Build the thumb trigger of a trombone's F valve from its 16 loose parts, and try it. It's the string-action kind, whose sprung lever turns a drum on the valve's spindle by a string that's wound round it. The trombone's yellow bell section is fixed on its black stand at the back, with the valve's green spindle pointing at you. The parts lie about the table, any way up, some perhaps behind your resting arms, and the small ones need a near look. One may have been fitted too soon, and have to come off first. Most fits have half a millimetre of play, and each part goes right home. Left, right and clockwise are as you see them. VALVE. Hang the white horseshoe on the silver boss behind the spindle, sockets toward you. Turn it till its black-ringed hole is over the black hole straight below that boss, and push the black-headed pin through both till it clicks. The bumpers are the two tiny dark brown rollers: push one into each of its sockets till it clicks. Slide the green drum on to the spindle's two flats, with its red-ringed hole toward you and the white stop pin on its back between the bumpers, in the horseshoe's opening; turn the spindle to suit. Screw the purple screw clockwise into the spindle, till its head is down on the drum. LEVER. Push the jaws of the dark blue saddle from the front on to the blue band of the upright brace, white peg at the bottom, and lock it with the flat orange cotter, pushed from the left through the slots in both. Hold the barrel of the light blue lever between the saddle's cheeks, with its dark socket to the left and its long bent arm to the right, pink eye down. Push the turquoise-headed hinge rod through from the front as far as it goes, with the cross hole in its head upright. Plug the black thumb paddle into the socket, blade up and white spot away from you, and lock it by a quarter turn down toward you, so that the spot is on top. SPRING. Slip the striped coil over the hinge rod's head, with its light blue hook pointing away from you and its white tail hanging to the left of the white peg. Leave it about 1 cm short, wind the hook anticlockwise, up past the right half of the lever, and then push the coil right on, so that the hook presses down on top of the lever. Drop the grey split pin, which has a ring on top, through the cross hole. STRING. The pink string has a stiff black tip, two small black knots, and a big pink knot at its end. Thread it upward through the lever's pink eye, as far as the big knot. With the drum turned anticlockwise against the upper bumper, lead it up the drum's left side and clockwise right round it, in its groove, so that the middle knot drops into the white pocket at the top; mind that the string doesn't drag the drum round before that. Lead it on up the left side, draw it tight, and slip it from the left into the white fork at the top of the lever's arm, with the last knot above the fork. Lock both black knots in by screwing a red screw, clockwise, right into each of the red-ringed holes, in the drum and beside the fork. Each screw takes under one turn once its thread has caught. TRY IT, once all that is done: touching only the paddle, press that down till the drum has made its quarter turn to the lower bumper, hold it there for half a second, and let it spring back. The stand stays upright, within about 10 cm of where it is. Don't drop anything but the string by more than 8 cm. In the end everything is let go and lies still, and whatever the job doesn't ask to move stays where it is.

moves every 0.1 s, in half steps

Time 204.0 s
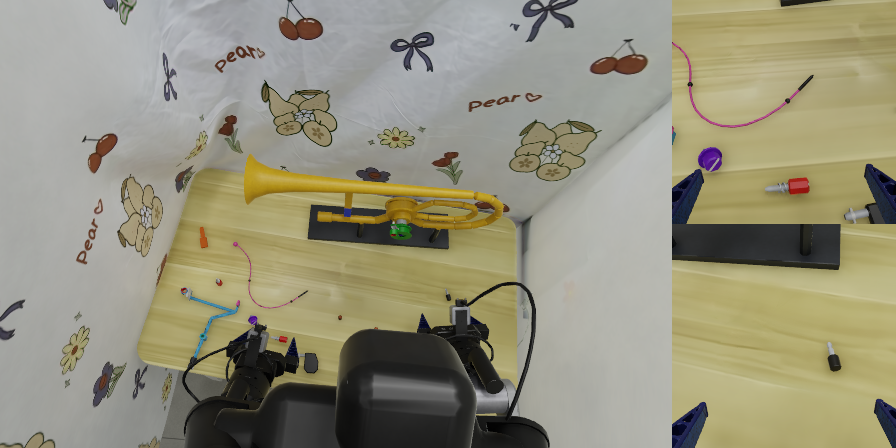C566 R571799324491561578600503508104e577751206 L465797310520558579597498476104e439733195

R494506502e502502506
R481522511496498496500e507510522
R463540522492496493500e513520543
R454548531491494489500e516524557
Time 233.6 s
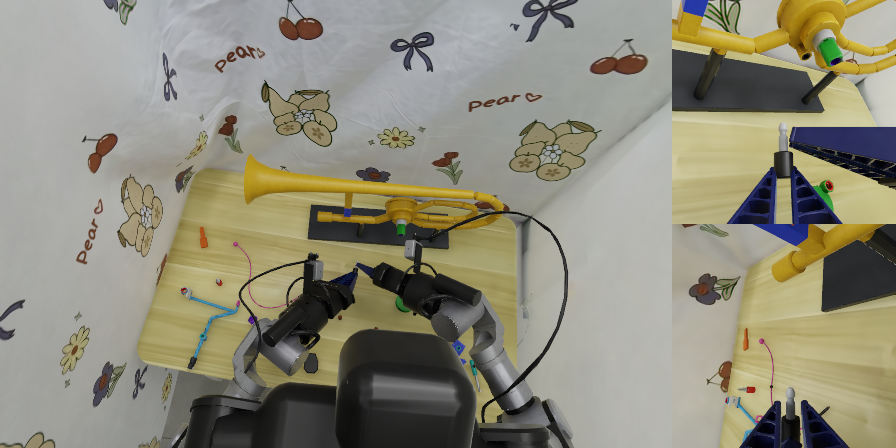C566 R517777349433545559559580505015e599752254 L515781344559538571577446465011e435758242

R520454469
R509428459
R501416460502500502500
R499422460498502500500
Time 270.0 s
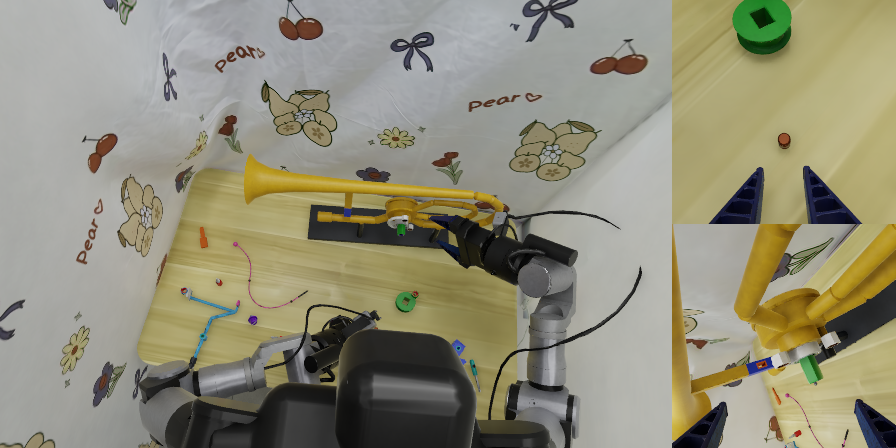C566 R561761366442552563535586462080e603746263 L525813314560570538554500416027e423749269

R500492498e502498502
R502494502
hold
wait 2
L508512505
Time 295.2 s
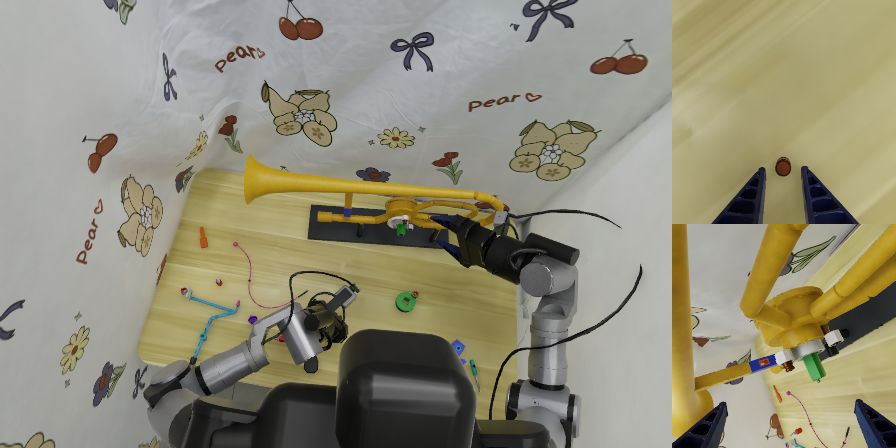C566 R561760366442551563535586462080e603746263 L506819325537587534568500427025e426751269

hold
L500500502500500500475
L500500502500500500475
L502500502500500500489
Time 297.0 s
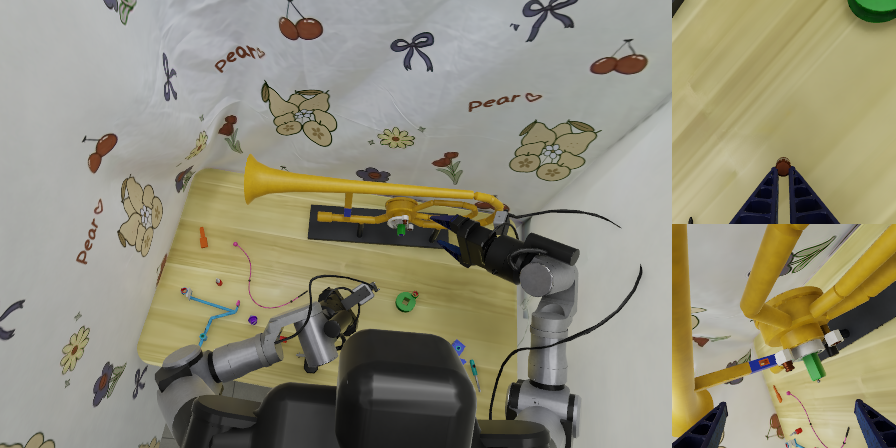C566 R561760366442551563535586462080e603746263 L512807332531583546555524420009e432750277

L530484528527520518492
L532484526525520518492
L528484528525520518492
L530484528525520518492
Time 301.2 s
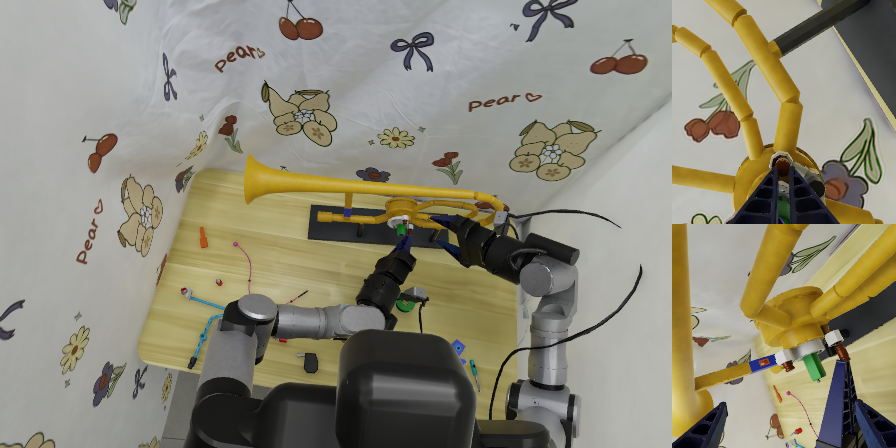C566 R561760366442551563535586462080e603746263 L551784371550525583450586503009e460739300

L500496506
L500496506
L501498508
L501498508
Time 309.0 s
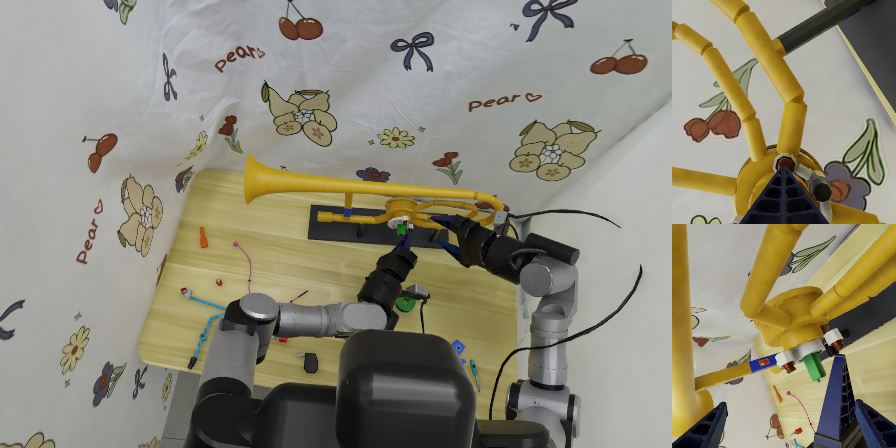C566 R561760366442551563535586462080e603746263 L552784372549525583450587503000e461738300

L500502506
L500502504
hold
hold
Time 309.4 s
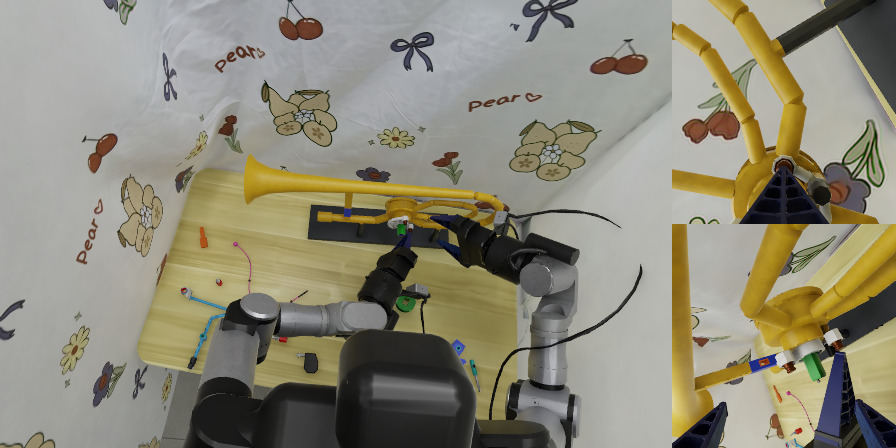C566 R561760366442551563535586462080e603746263 L552784372549526583450587503000e461738300

hold
L498500504
L498500504
L498498504
L498498504
L496498504
L496498504
L496498504
L496498504
L496498504
L496498504
L496498492
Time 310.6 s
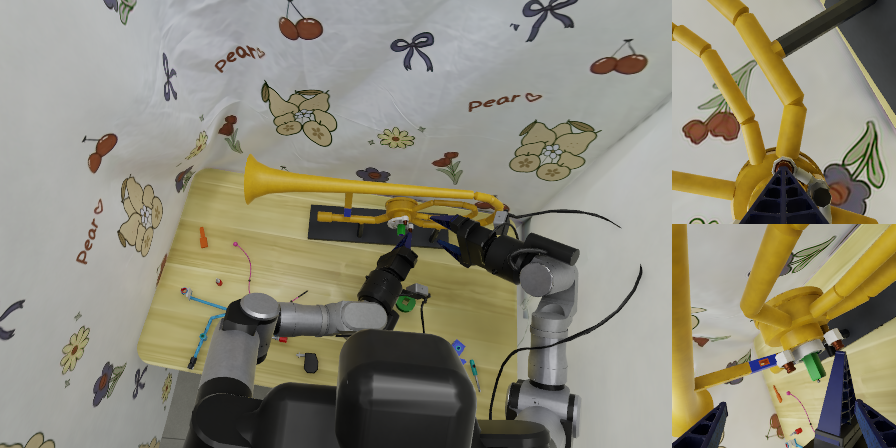C566 R561760366442551563535586462080e603746263 L552784372549526583451587503000e462738300

L495498480
L493506482502496500500
L489510489504492500500
L486514495506490500500
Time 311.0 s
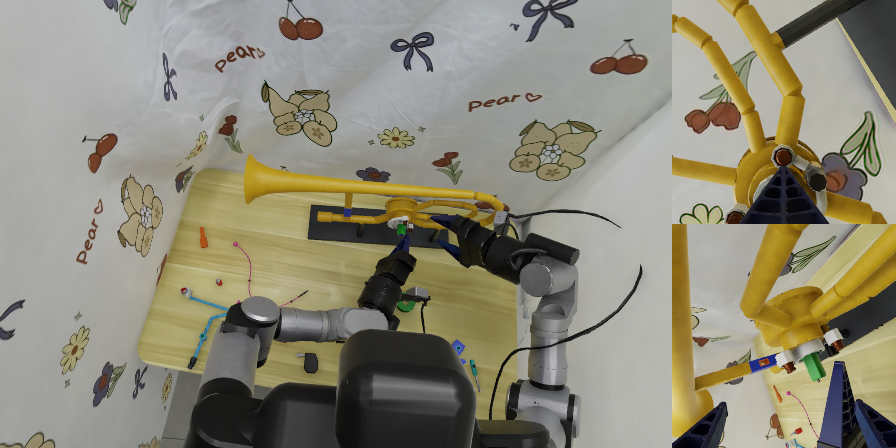C566 R561760366442551563535586462080e603746263 L550784370546522586451587503000e462740299

L484514499506490500500
L484514499504490502500
L486512499504490502500
L490510499504492500500
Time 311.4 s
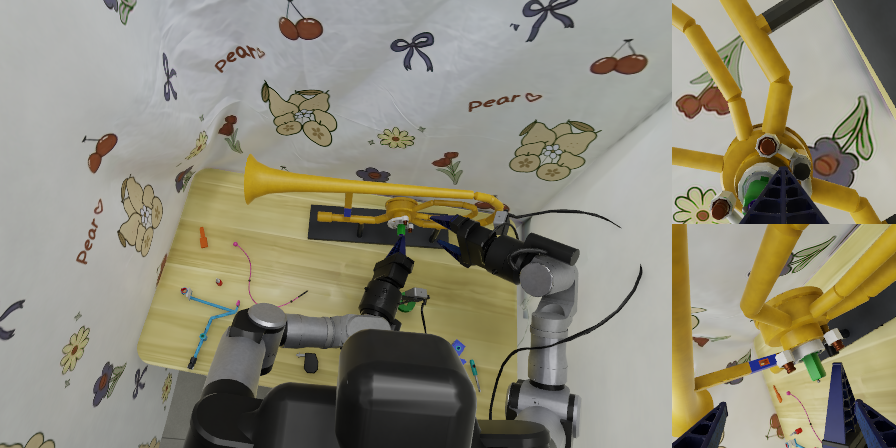C566 R561760366442551563535586462080e603746263 L547785371539519590451587503000e465742296

L490512499504494500500
L490510499504494502500
L488510497504492502500
L492508497
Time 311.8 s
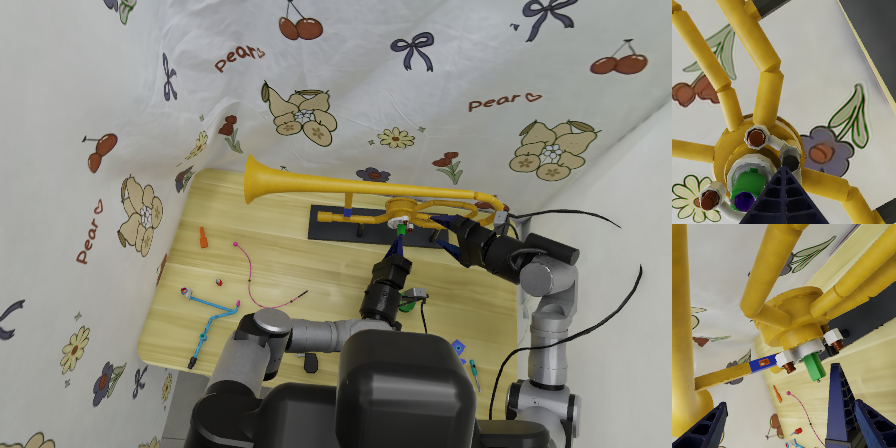C566 R561760366442551563535586462080e603746263 L545786371535516592451587504000e467744294

L496508496
L500504498
L500504498
L500504496
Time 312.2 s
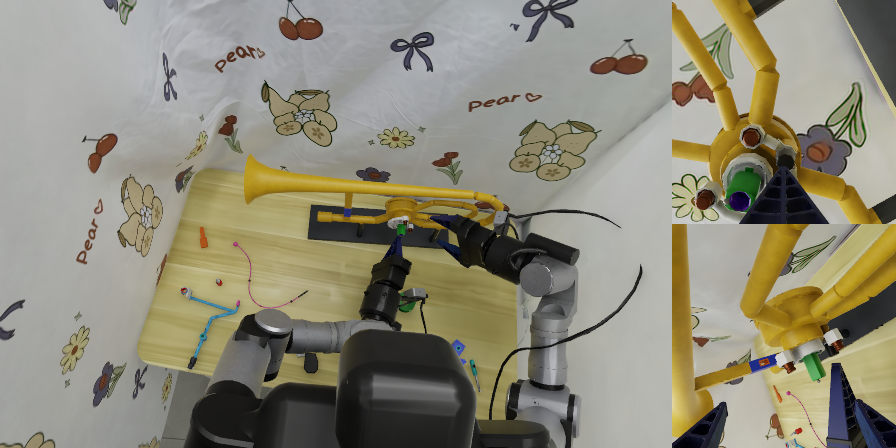C566 R561760366442551563535586462080e603746263 L545787371535516592451587504000e468744294

L500502496
hold
hold
hold
L500502502
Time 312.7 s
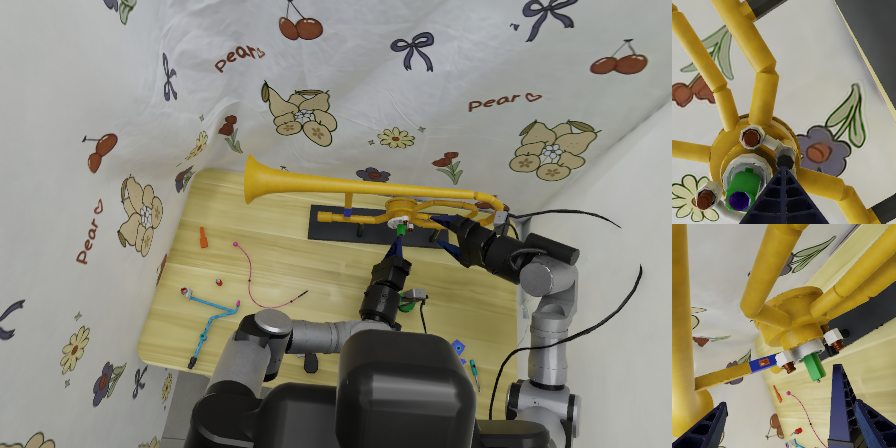C566 R561760366442551563535586462080e603746263 L545787371535516592450587503000e467744294

L500502506
L502500506
L503498508
L503498508
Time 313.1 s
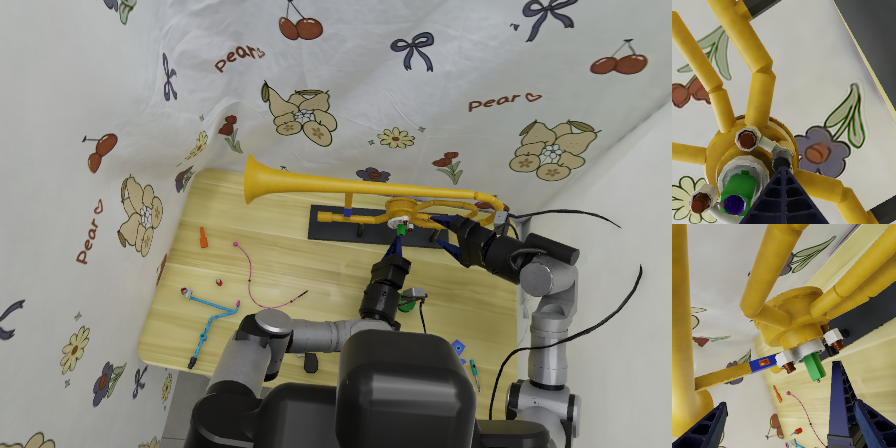C566 R561760366442551563535586462080e603746263 L545787372535516592450587504000e468744294

L503498508
L504496508
L503496508
L502498506
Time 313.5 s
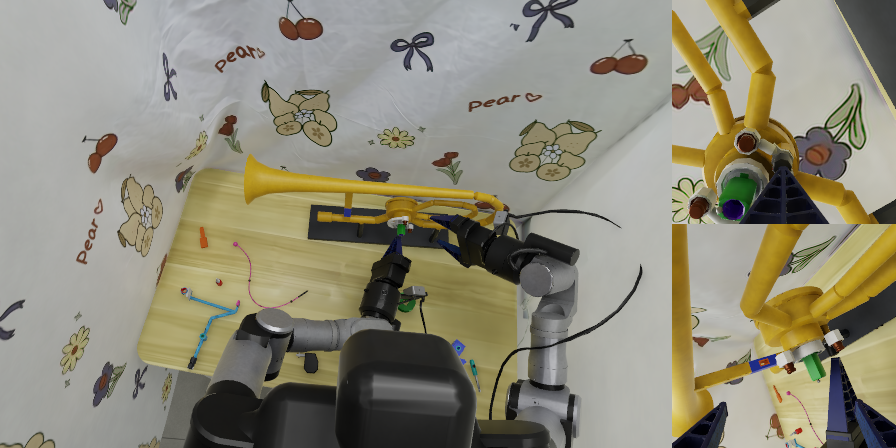C566 R561760366442551563535586462080e603746263 L545787373535516592450587503000e468744294

L502498504
L500496504
L500496504
L500496504
L500496504
L500496504
L500496504
L493496480498500498500
L483494457496502498500
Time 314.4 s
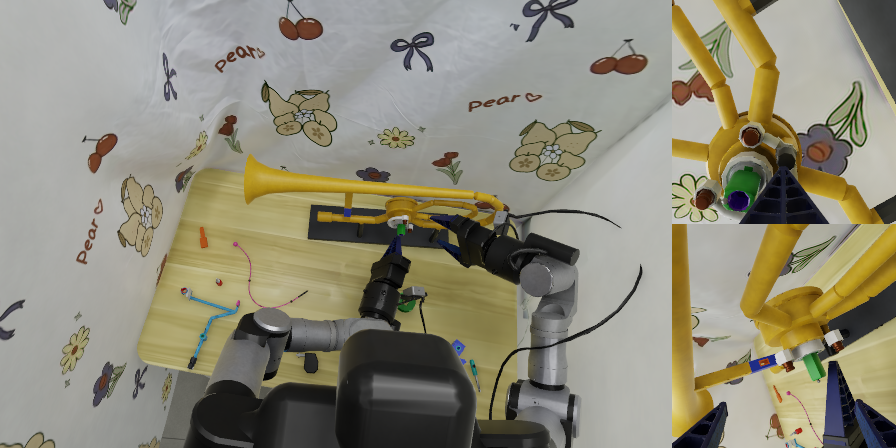C566 R561760366442551563535586462080e603746263 L544786371535516592451587503000e466744294

L493522454484510493500
L506542468473518488500
L505540478473520488500
L501534480475520488500
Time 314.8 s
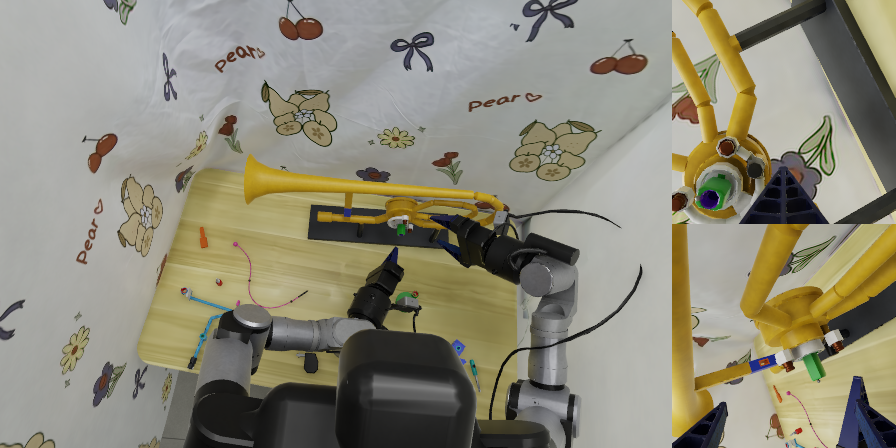C566 R561760366442551563535586462080e603746263 L544793365548528583458590493000e455743296

L487516481481522483500
L473500486487524481500
L451482485495524482500
L439464482503524484500
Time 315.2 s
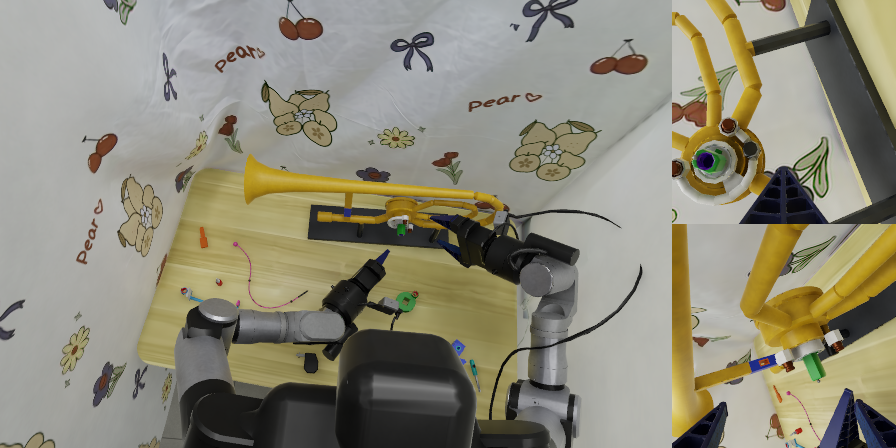C566 R561760366442551563535586462080e603746263 L537790363565525571470595494000e439738297

L427454479511522489500
L421448479517518491500
L416448477520516493500e414470465
L414448475522516495500e422462469
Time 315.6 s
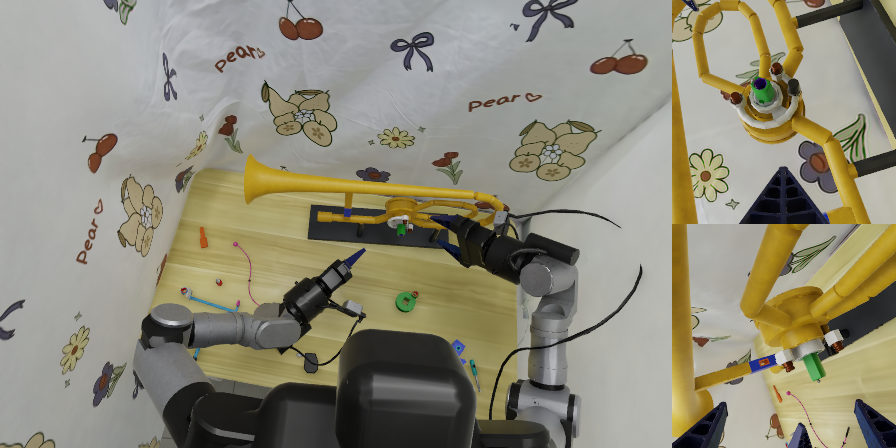C566 R561760366442551563535586462080e603746263 L520778359576511564477596512000e421731293

L449472485512508497500
L486500493
L503504492
L502504494
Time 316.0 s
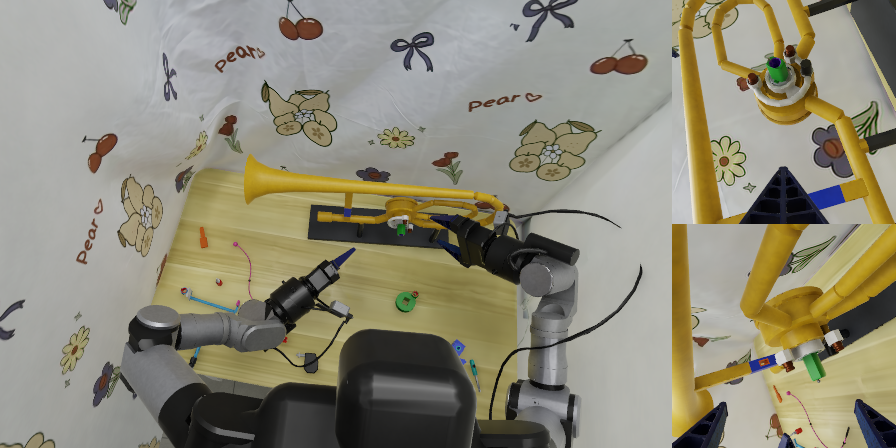C566 R561760366442551563535586462080e603746263 L516776358578508563477596516000e416728291

L502504496
L500504496
L500504496
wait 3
R493526484491498489500
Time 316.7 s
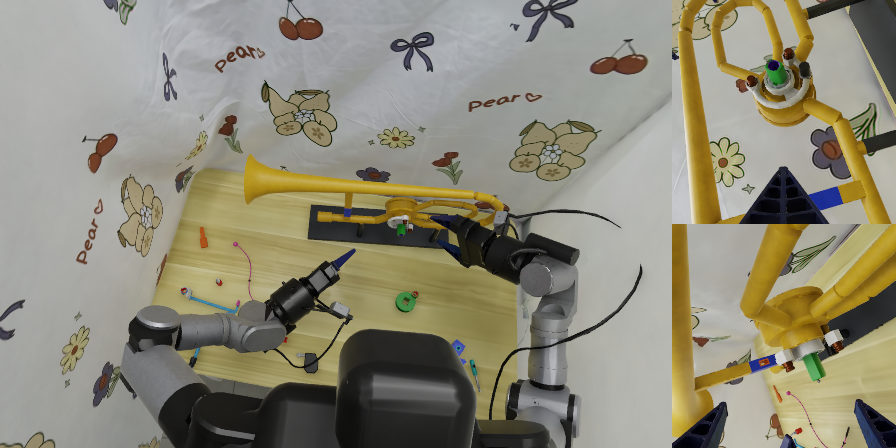C566 R561762365443553562536585461080e603746264 L516776357578508562477596515000e416728291

R488552469481496479500
R484558463476494475500
R484556467478494473500
R482556467478494475495
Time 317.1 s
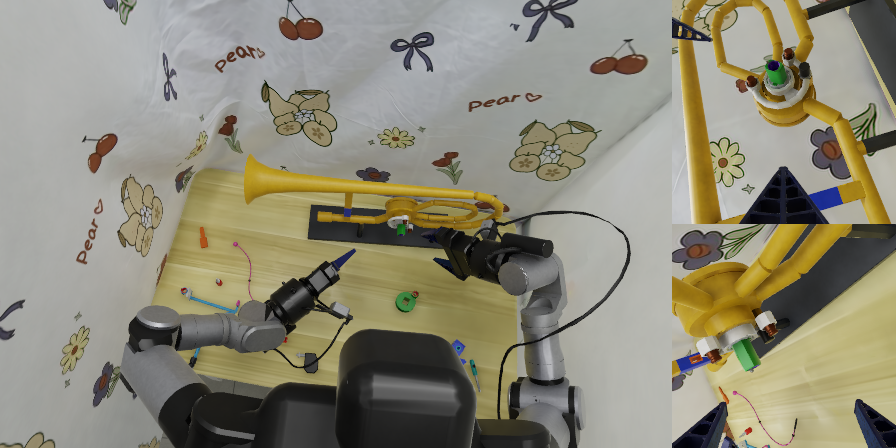C566 R559774358453572550551569449079e604744266 L516776357578508562477596515000e416728291

R484558465476494475495
R486558465476494475500
R484556465478494475500
R484558465476494475500
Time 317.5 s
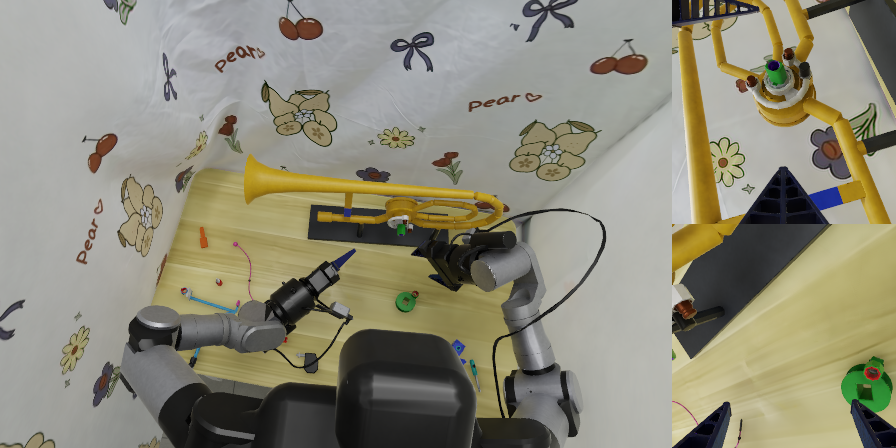C566 R556786351466587535564549441075e602743271 L516776357578508562477596515000e416728291

R482558465476494475500
R484558465476496475495
R484558463476494475495
R491534479487496485500e498484524
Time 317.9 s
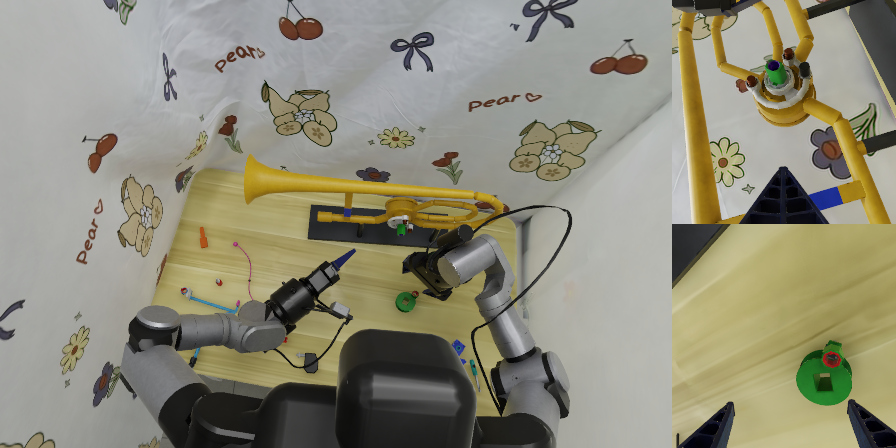C566 R553798344481596519572527437071e596742278 L516776357578508562477596515000e416728291

R491530483489498489500e500482524
R497536480485496483500
R491536479485496485500
R495520490492498493500
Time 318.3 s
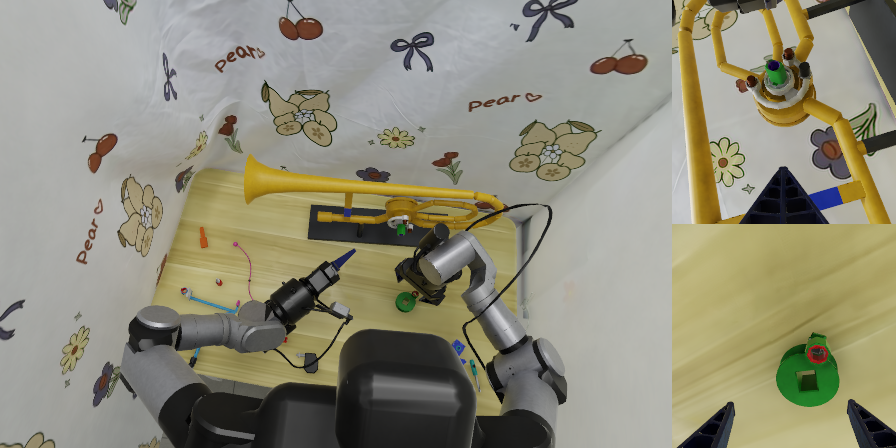C566 R552804340490599510576514436071e594739282 L516776357578508562477596515000e416728291

R497516488494500492500
R495518488493500490500e497484518
R493518488492498493500e499482520
R502514494494498492500
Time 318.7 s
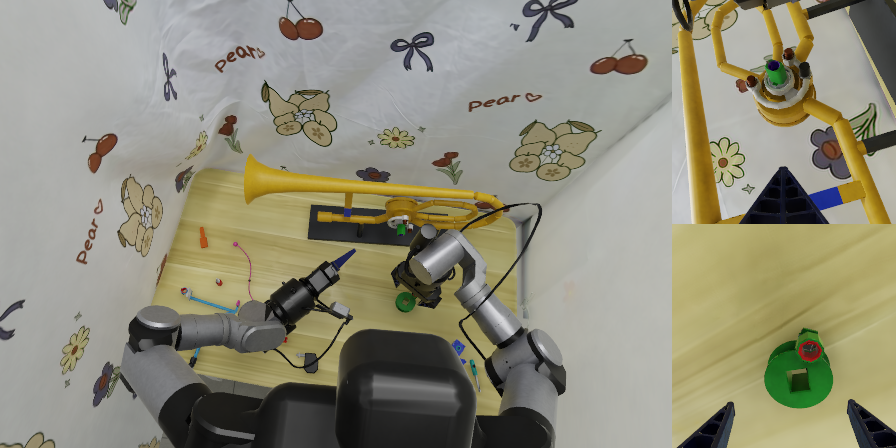C566 R551807338495600505577507436071e593738285 L516776357578508562477596515000e416728291

R497512492496498494500
R497512492496498496500
R498510494496500496500
R498510494496500496500e499486514
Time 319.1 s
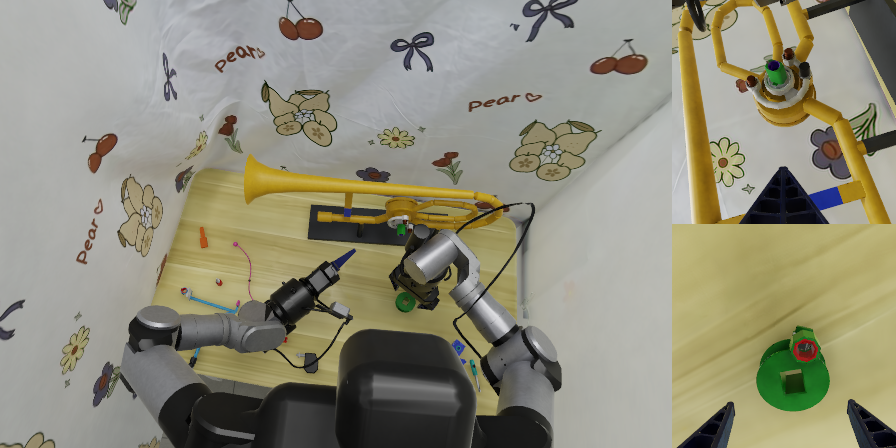C566 R550810336498600502577503436071e591737286 L516776357578508562477596515000e416728291

R496510494496498496500e501482516
R504506500
hold
hold
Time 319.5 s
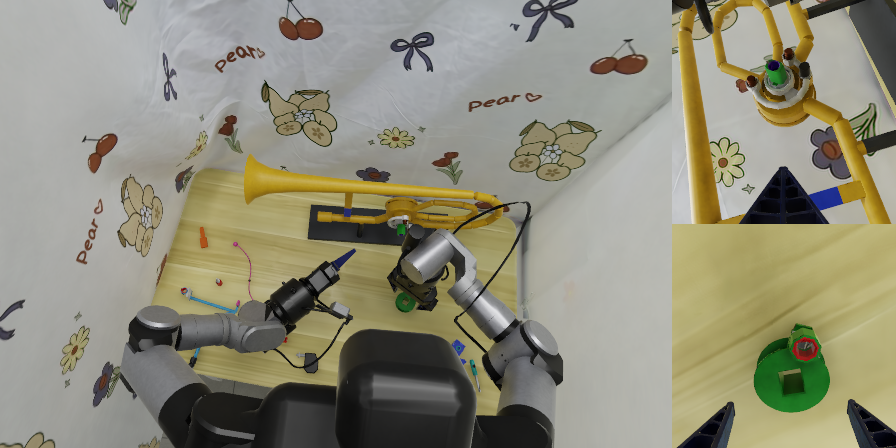C566 R551811336500600501578501437071e591735288 L516776357578508562477596515000e416728291

hold
R500514498
R500526498
R502528494
R502524496
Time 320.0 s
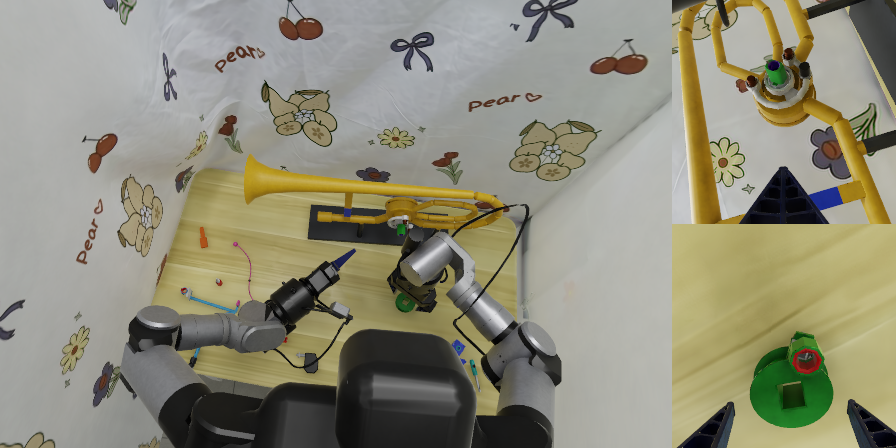C566 R551815336500600501578501437071e590736287 L516776357578508562477596515000e416728291

R500520498
R498516498
R500512498
R500512498
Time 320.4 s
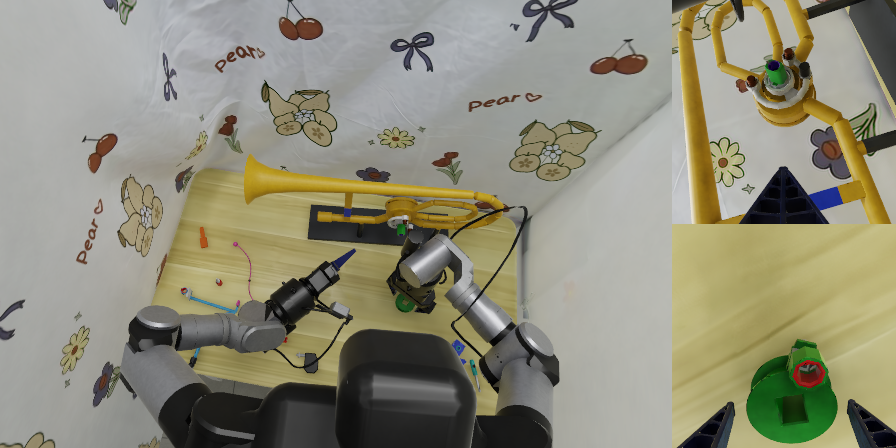C566 R551818336500600501578501437071e590737287 L516776357578508562477596515000e416728291

R500512498e500496504
R498512496e500496504
R502512500
R502508500
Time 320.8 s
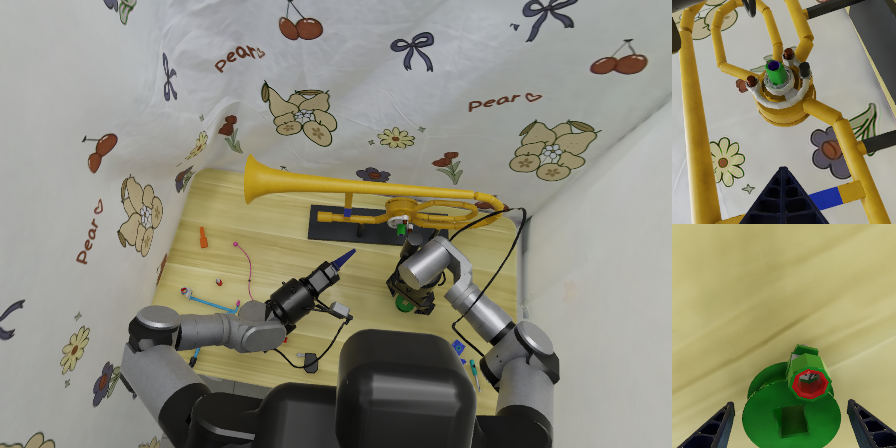C566 R551820336500600501578501437071e590737287 L516776357578508562477596515000e416728291

hold
R498500500500498500460
R498500500500498500460
R498500500500500500460
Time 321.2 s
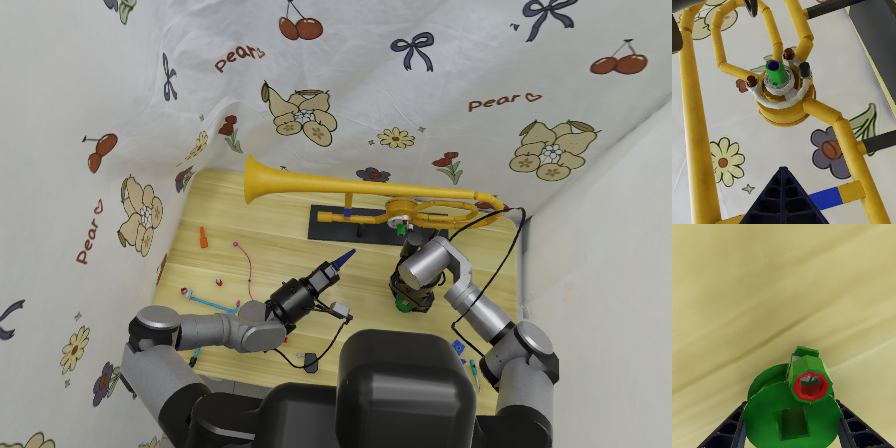C566 R551820336500600501578501437053e590737287 L516776357578508562477596515000e416728291

R500500500500500500460
R500500500500500500460
R500500500500500500460
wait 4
R500472500
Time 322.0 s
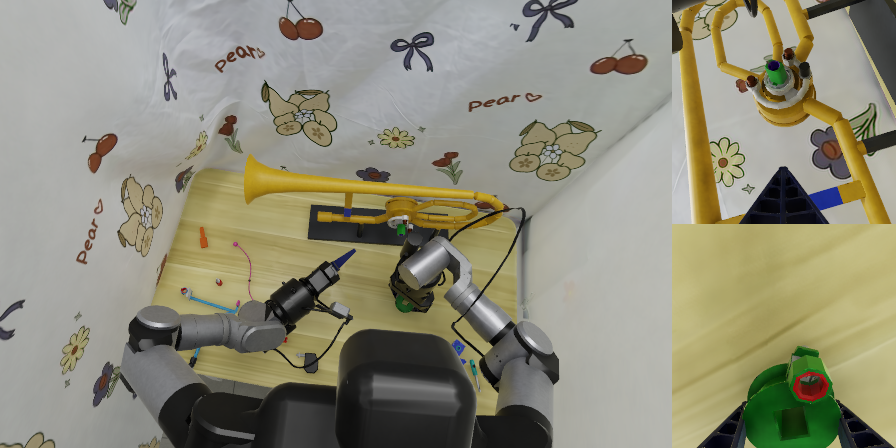C566 R551819335500600500578500437053e590737287 L516776357578508562477596515000e416728291

R500444502502500500490
R497444514516502501490
R493456518524502502490
R493468516528502504490
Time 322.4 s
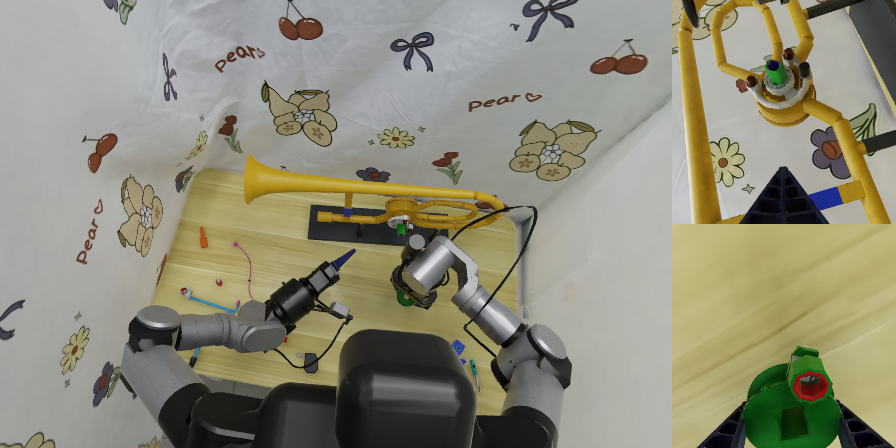C566 R550809338499599513577509436053e596736285 L516776357578508562477596515000e416728291

R491472521534504504490
R491476517534504504490
R489476517534504504490
R493476516534504504490
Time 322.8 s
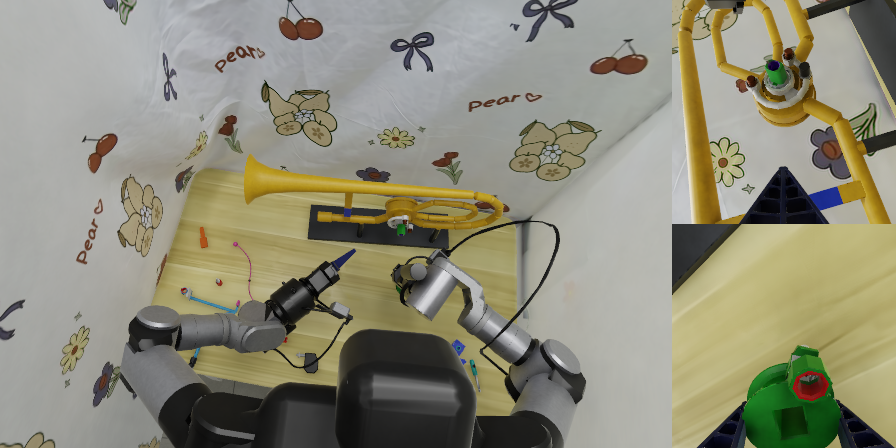C566 R549804344499592539573527438053e602738278 L516776357578508562477596515000e416728291

R491476515534504504490
R491476517534504504490
R489476515534504504490
R493476514532504504490
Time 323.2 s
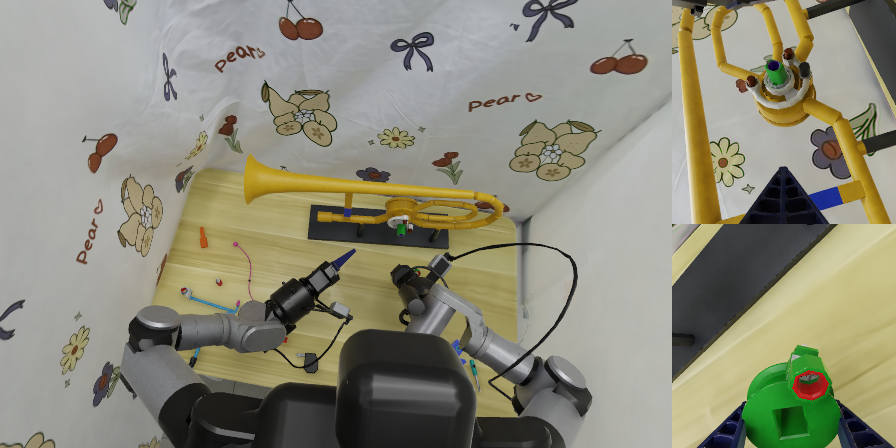C566 R548798349499578562570545445053e604742270 L516776357578508562477596515000e416728291

R491478513532504504490
R493478514534504502490
R489480513532504504490
R489478515532504504490
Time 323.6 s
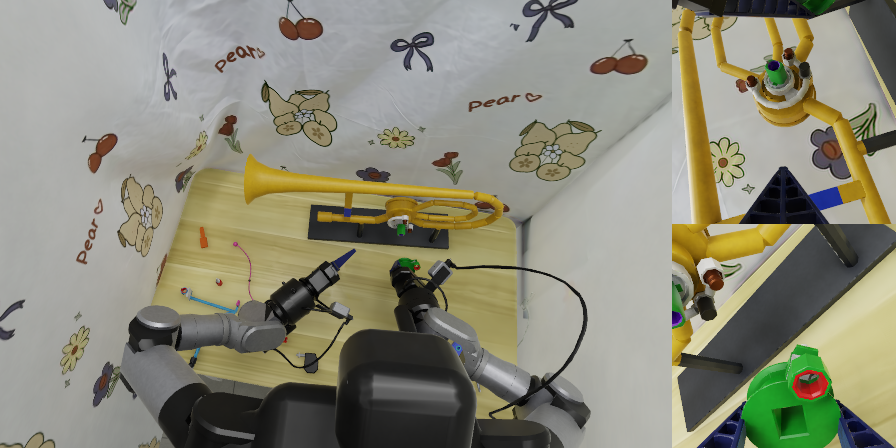C566 R547792353500559581567560456053e604746262 L516776357578508562477596515000e416728291

R489480513532504504490
R491482513532504504490
R495482514532506502490
R495484514532506502490
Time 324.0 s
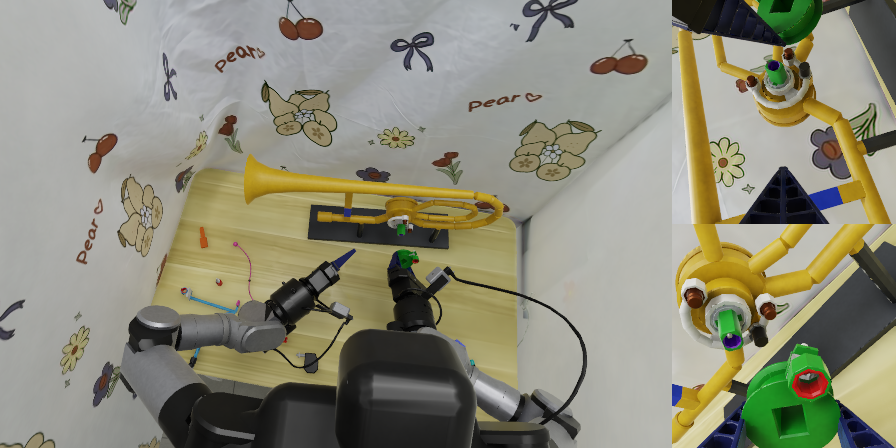C566 R545786358503535594564571471053e600751255 L516776357578508562477596515000e416728291

R493484514532504504490
R495486514530504502490
R495484516532506502490
R493482518532506502490
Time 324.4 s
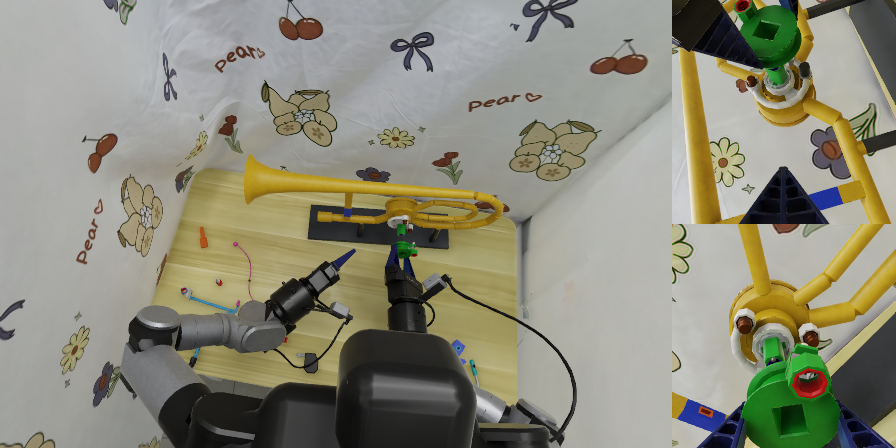C566 R544780362506510599561578489053e593755251 L516776357578508562477596515000e416728291

R495486516530506502490
R497492510518502501490
R500504502
hold
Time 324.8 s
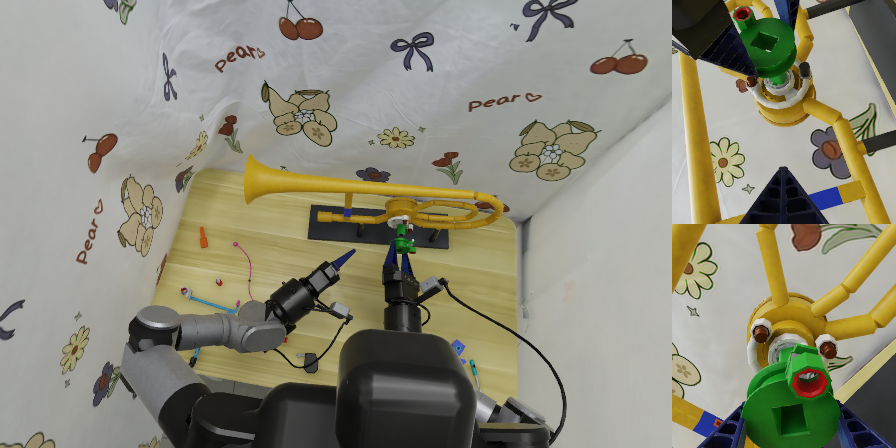C566 R543779363507499600560580496053e590756252 L516776357578508562477596515000e416728291

hold
hold
R502500506
R503498510
R503498512498500500490
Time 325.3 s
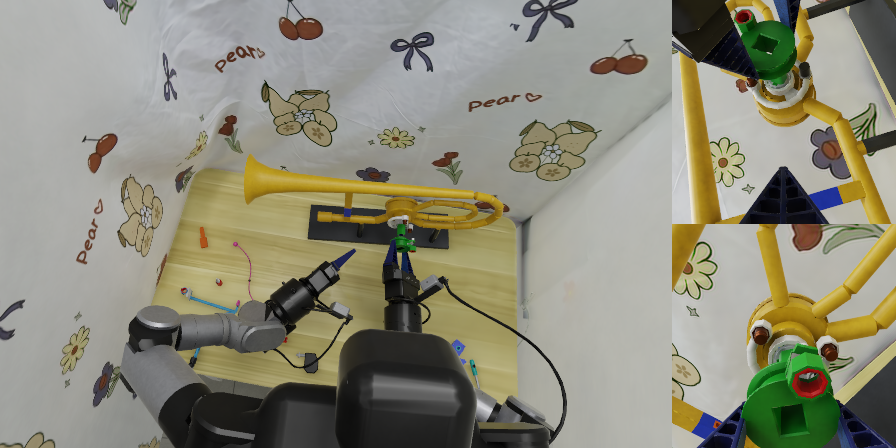C566 R543779364507500600561580496053e590756253 L516776357578508562477596515000e416728291

R503500510
R503498508
R503498508
R503498508
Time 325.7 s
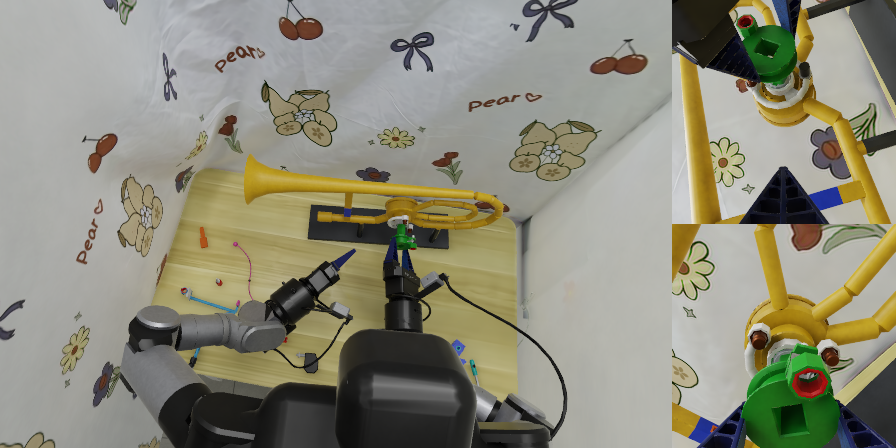C566 R544779366507500600560580496053e590756254 L516776357578508562477596515000e416728291

R502500506
R501500508
R501500510
R501498510
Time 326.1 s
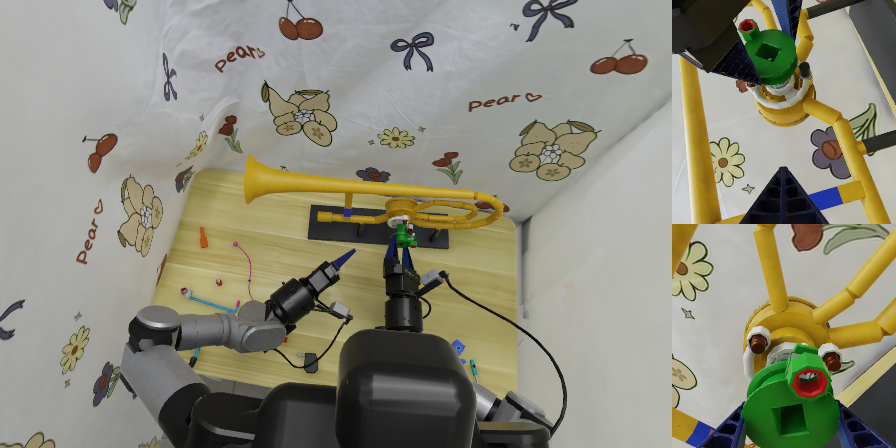C566 R544779368507500600561579496053e589755255 L516776357578508562477596515000e416728291

R501500512
R501500510
R500500506
R500500506
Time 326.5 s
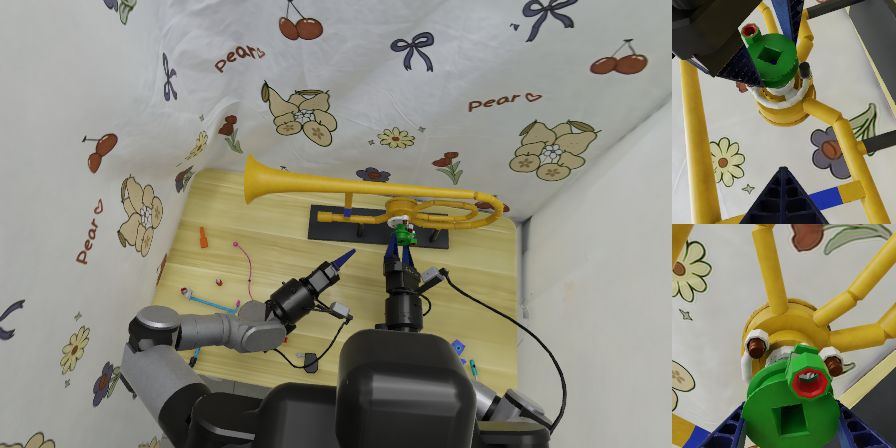C566 R544779369507500600561579496053e589755256 L516776357578508562477596515000e416728291

R500498504
hold
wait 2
R500500504500498500490
R500500506
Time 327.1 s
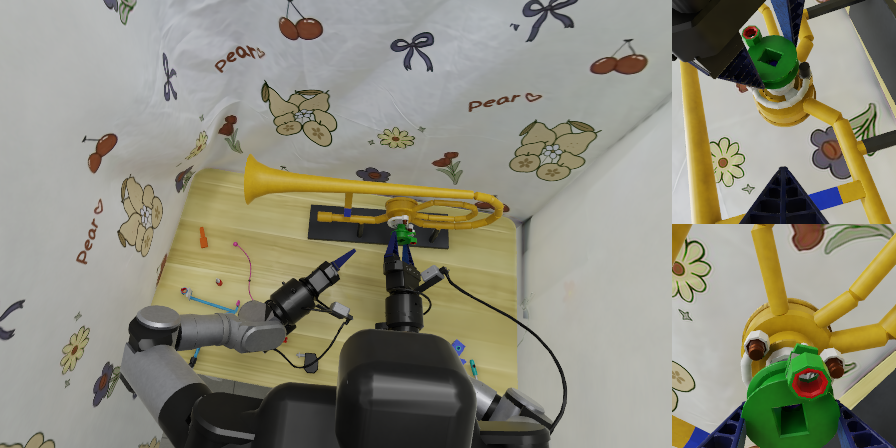C566 R544779370507500600561579496053e589755257 L516776357578508562477596515000e416728291

R501500510
R501500512
R501500508
R501500508
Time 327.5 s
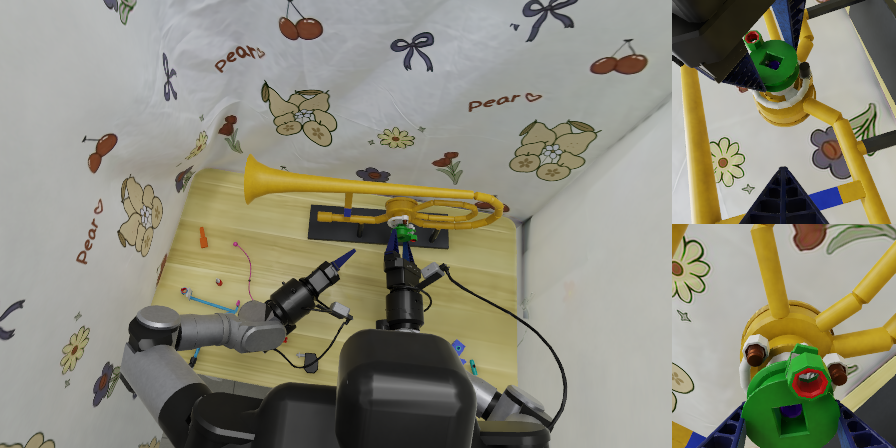C566 R544779372506500600561579496053e589755258 L516776357578508562477596515000e416728291

R501500510
R501500508
R500500506
R500500506
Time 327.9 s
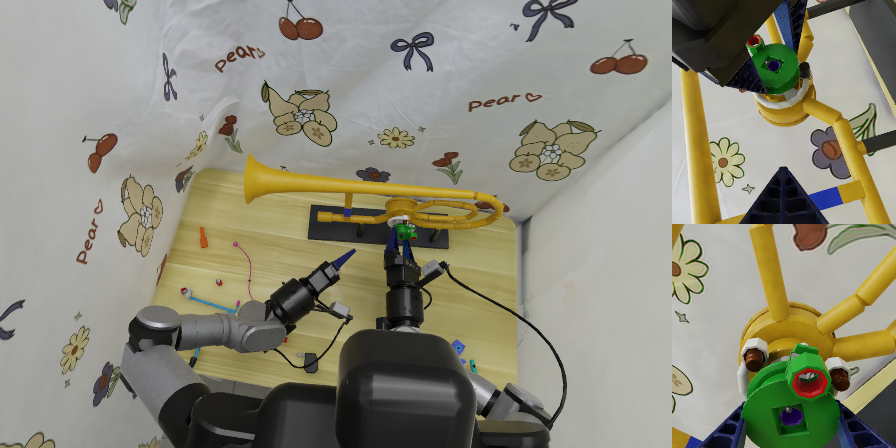C566 R544779373506500600561579496053e589755259 L516776357578508562477596515000e416728291

R500500506
hold
hold
R500500500
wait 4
R500500502
hold
R500500504
R500500504500500500514
